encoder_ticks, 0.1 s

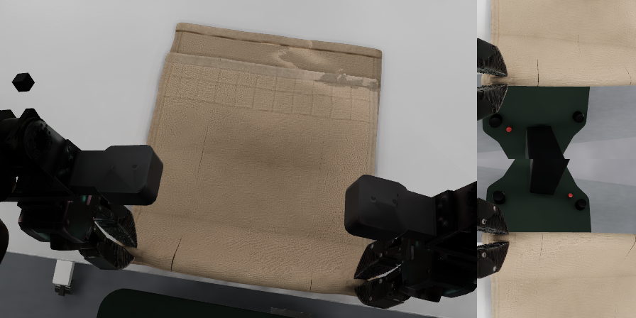R joints -27 -58 50 -145 7 73 77, 240 -138 122, -19 33 -92, 98 4 -19, 9. L joints -23 60 -46 -149 -5 76 -75, 232 149 123, -16 -34 -93, -98 -4 19, 9. Camera 148 -2 841, 29 5 -95, 17 -99 0
1743,1392,2613,396,2132,2874,2927,9,1783,2731,1527,354,1986,2918,1194,9

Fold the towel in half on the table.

1630,1401,2617,362,2104,2974,3033,0,1646,2726,1513,342,2020,2982,1073,0
